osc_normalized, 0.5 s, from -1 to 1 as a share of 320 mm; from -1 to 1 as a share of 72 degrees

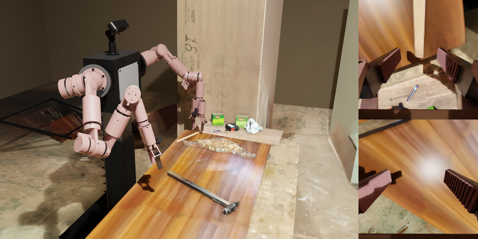R 386 -438 186, 29 1 -96, 64 -74 19, 81. L 338 304 74, -4 1 -100, -93 37 4, 60. Camera 930 -1680 888, -32 88 -34, 94 34 0

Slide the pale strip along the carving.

[0.000, 0.000, 0.000, 0.000, 0.000, 0.000, -1.00, -0.006, 0.003, -0.016, 0.000, 0.000, 0.000, -0.48]
